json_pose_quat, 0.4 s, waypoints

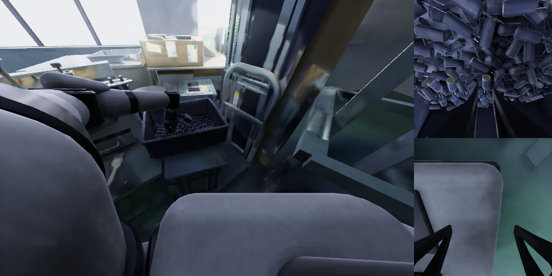R 153 -199 -261, 0 1 -100, 0 -100 -1, 89. L 551 263 64, -4 22 -97, -98 -21 -1, 21. Base. Camera 63 60 505, 70 -1 -72, 0 -100 1
{"right": {"position": [0.153, -0.199, -0.261], "rotation": [0.003, -1.000, -0.001, -0.002], "gripper": 0.089}, "left": {"position": [0.551, 0.263, 0.064], "rotation": [0.074, -0.773, 0.624, 0.087], "gripper": 0.021}, "base": [0.000, 0.000, 0.000]}

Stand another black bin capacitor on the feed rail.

{"left": {"position": [0.547, 0.257, 0.038], "rotation": [0.068, -0.765, 0.634, 0.090], "gripper": 0.022}}
